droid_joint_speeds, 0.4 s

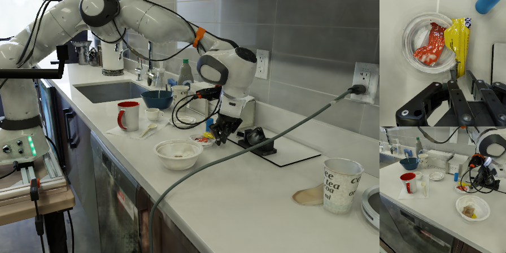R joints -15 55 -32 -73 46 104 28, 599 -350 23, 4 38 -92, 99 8 8, 22. Camera -41 -1238 451, 47 82 -33, 87 -50 0

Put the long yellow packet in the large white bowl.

[0.01, -0.10, -0.03, -0.03, -0.04, -0.06, 0.02, 1.00]
